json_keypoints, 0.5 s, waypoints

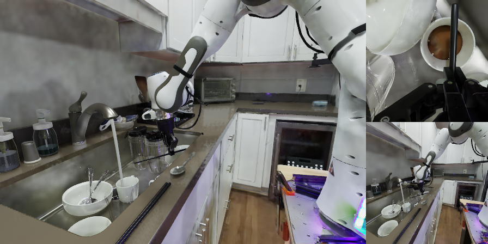R 573 -182 -44, -10 -16 -98, -80 60 -2, 7. Camera 239 534 278, 35 -91 -23, -93 -36 0
{"arm": {"points": [584.4, -163.1, 73.9, 583.4, -190.5, -43.8, 561.8, -174.1, -44.2]}}

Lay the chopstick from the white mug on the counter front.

{"arm": {"points": [520.1, -212.0, 162.8, 522.4, -233.4, 44.3, 503.3, -227.2, 44.6]}}
